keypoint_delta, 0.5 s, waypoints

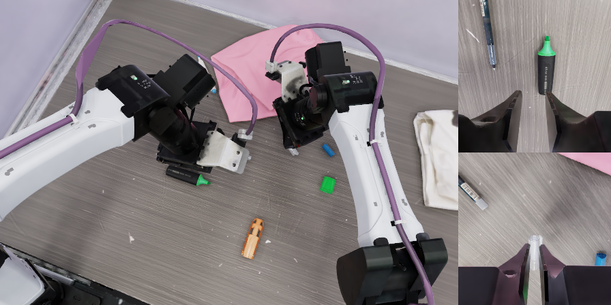R 121 682 277, -32 92 22, 85 18 50, 11. L -77 639 225, 35 93 -8, -32 4 -95, 26. Camera 740, 0 94 34, 100 1 0

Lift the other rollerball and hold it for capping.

R532489494468480497449486477 L547522543496501501493503492
